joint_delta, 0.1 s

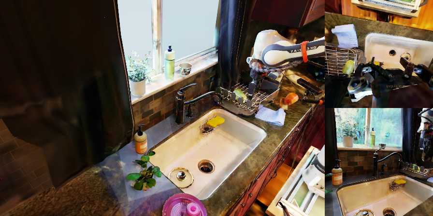R joints 3 -19 -2 -133 0 111 -10, 433 8 273, -7 1 -100, -16 99 2, 90. Camera 35 1016 880, 61 -53 -58, -66 -76 0

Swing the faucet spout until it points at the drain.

R522553506549518539453500
